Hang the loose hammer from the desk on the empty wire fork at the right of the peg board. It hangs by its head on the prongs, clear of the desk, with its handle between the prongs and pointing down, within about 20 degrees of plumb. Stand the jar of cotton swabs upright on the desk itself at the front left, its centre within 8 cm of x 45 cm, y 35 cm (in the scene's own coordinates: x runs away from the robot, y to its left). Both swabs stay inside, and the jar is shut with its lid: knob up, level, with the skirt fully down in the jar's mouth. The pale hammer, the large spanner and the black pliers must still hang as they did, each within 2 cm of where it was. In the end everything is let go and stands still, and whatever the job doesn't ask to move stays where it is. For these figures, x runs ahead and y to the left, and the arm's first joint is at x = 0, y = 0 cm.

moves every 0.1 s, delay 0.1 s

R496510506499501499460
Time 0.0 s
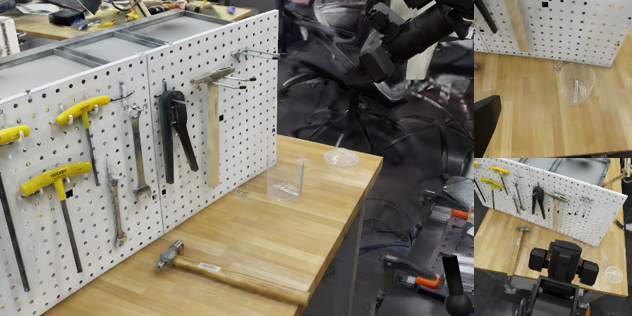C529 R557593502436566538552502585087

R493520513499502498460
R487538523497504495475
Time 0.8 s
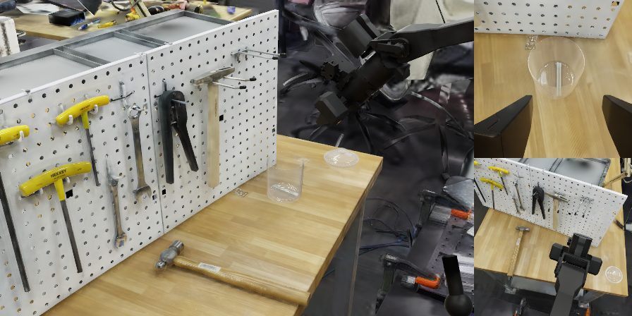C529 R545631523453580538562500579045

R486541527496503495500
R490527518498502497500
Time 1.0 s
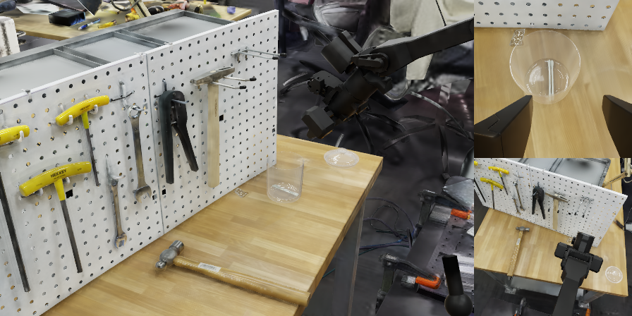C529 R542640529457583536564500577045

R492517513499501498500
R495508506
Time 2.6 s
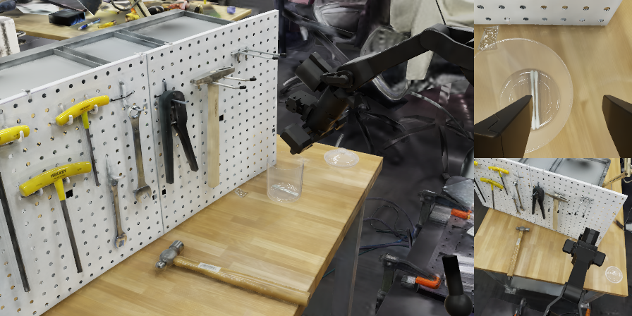C529 R535656540463587533565499576045

R494519506
R495513503
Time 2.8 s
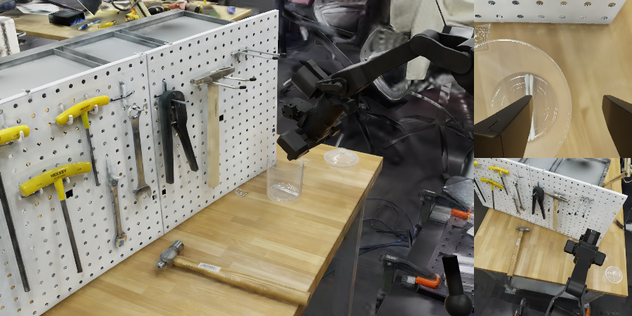C529 R534661541463587532565500576045

R497505502
hold
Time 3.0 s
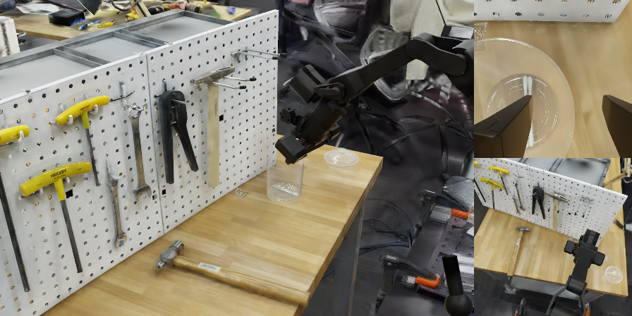C529 R534662541463587532565500576045

hold
hold
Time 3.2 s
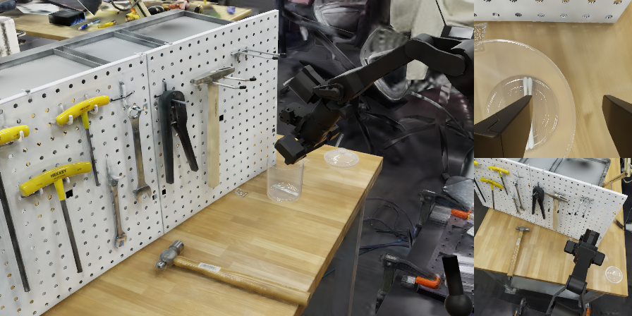C529 R534662541463587532565500576045

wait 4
R500500499500500500460
R500501499500500500460
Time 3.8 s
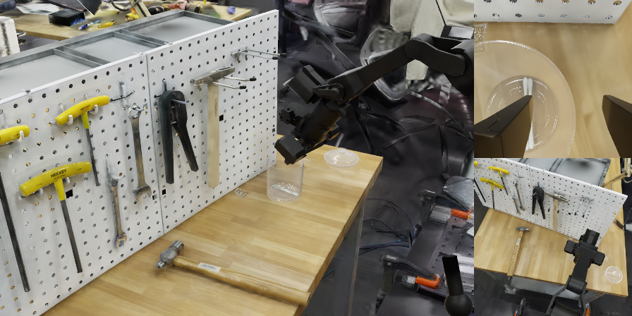C529 R533662541463587532565500576031

R500500499500500500469
R500500500500500500491
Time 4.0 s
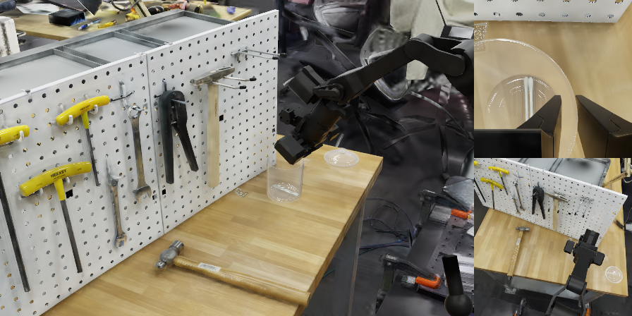C529 R533662541462587532565500576004

hold
hold
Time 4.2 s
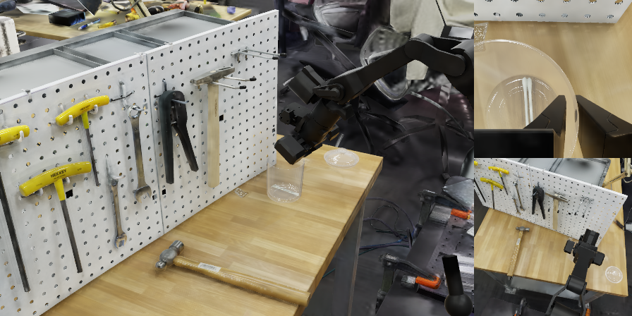C529 R533662541463587532565500576004

hold
R503491498
R505481497
R503480493
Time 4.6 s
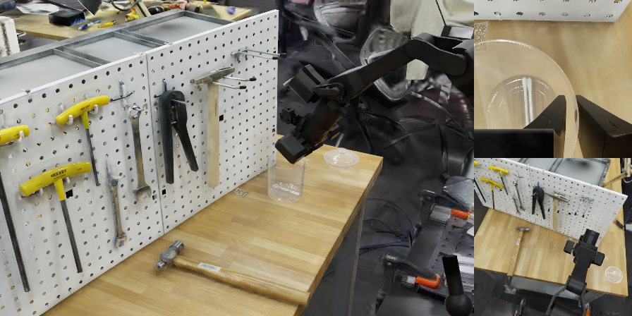C529 R534659540463587532565500576004

R502485491500499500497
R495490476500495500497
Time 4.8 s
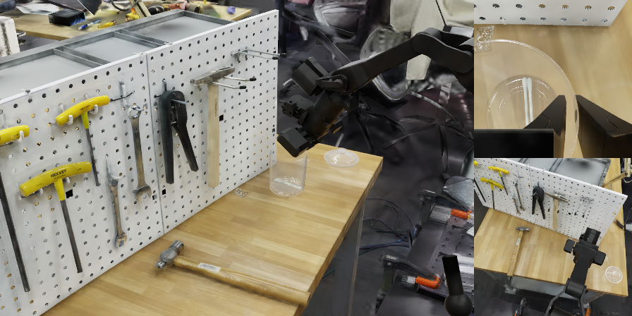C529 R535656539462587532564500577004

R489492463500492500497
R481493448500488500497
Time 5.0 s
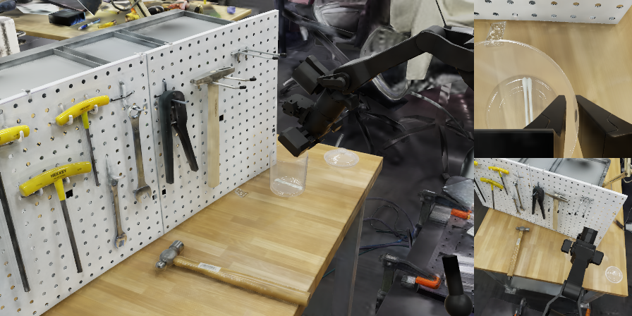C529 R533654532461587530560499580004

R477493439500486500497
R476494435500484500497
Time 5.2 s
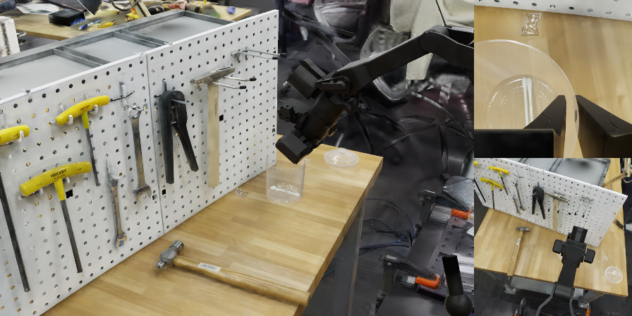C529 R529653520458587526552499585004

R476494435500484500497
R476494436500484500497
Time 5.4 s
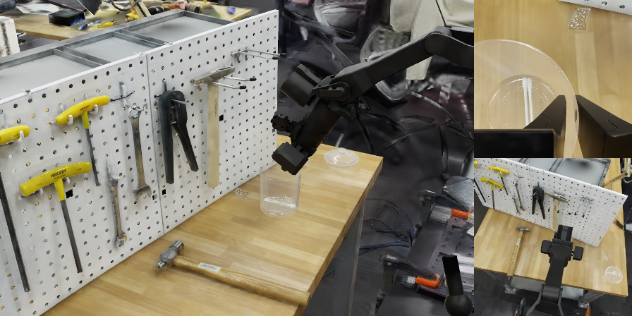C529 R524651507456587521542499591004

R476496435500484500497
R476497435500484501497
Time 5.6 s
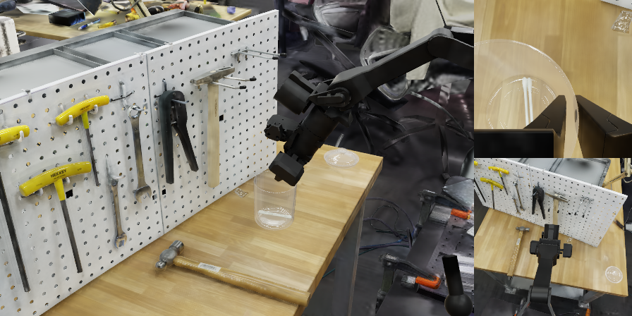C529 R519651494454587516532499595004

R476498434500484500497
R476497435500484500497
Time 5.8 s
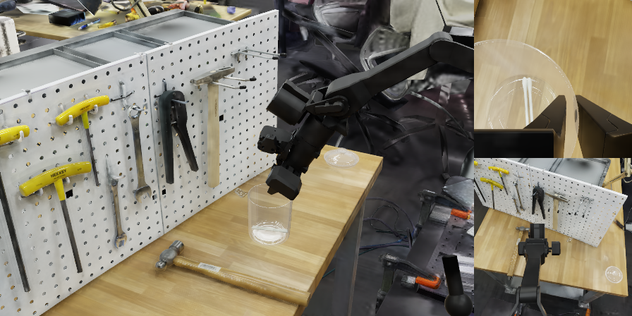C529 R515650481452587511521499598004

R476497435500485500497
R477499436500485501497
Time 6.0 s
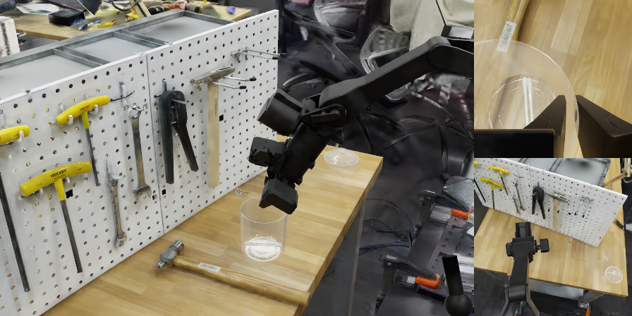C529 R510650468451587506510499599004

R476499437500486501497
R480500446500488500497
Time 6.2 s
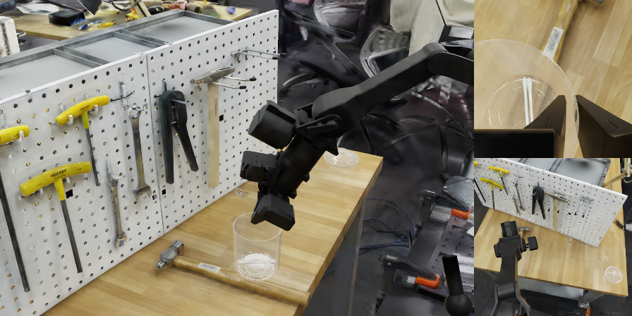C529 R506650455450587501500499600004

R484500455500491500497
R489500469500494500497
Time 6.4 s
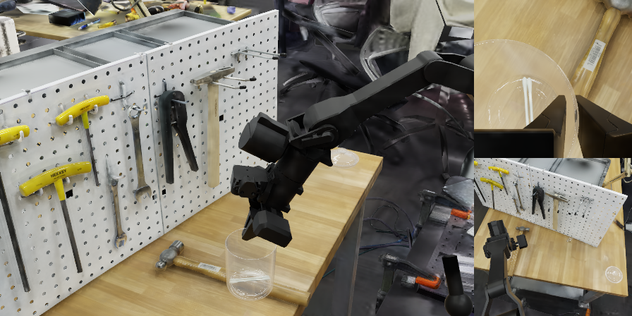C529 R503650446451587497493499600004

R492500479500496500497
R496499490
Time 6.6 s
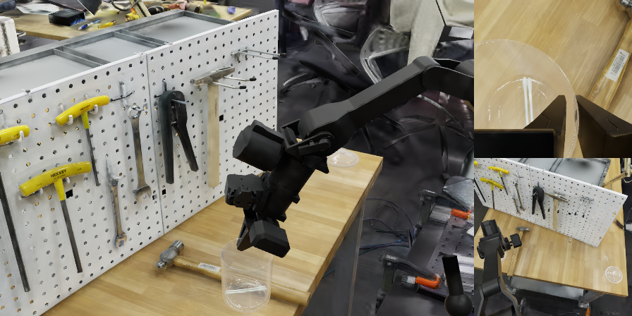C529 R501651441451587495489499599004

R499500498
hold
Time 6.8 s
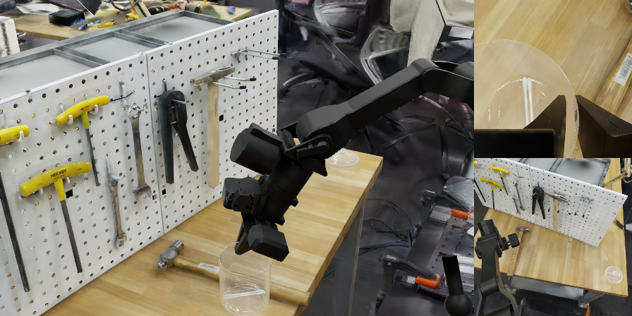C529 R501651440451587495489499599004

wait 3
R499509500
R498517500
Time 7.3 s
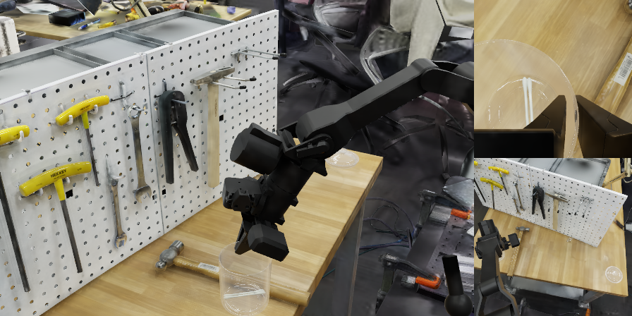C529 R501651440451587495489499599004

R499523499
R500524500
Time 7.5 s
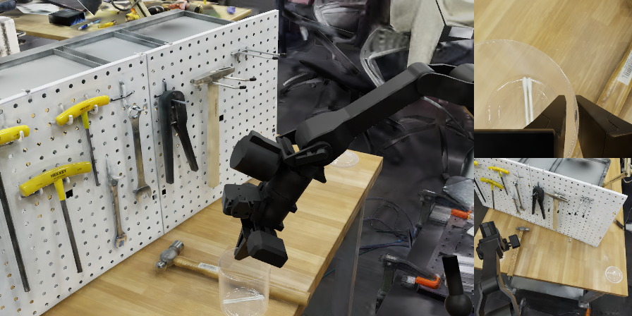C529 R501656440451587495489499599004

R500518500
R499514500
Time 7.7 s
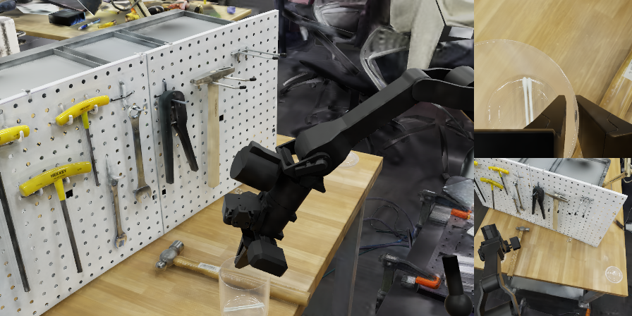C529 R501660440451587495489499599004

R499507500
R500502500
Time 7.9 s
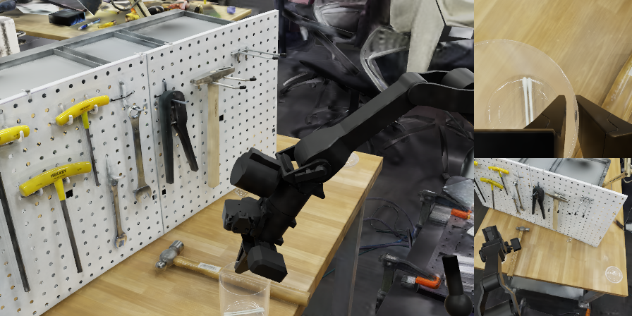C529 R501662440451587495489499599004

hold
hold
